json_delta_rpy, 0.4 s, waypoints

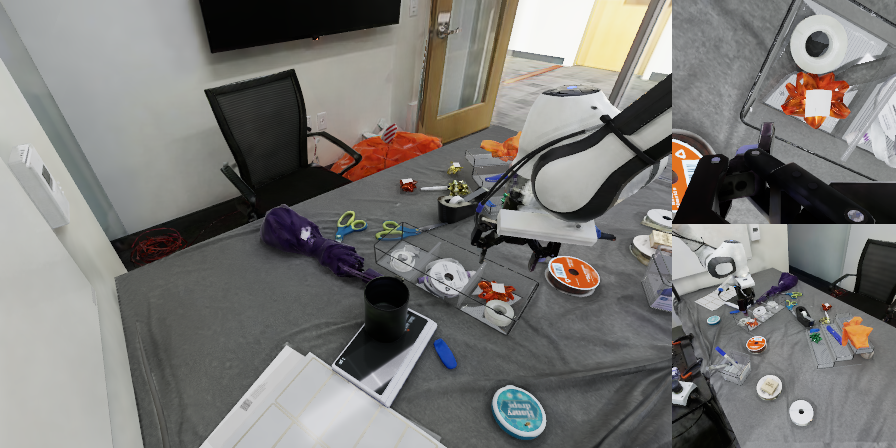R 526 26 99, 2 0 -100, 77 64 1, 88. Camera 283 568 600, 68 -42 -61, -55 -83 -5

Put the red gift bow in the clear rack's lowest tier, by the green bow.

{"arm": {"position": {"x": -7.7, "y": -3.6, "z": -58.0}, "rotation": {"roll": -0.1, "pitch": 0.8, "yaw": 0.4}, "grip": 0.83}}
